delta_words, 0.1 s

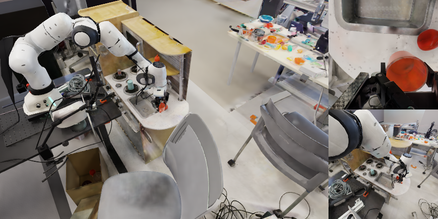R -26 1040 1021, 2 100 -1, 77 -1 64, 58. Camera 1118, 0 72 69, 100 0 0

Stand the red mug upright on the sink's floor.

R left 68 up 8 away 54 tipnear 1 ccw 15 close 40
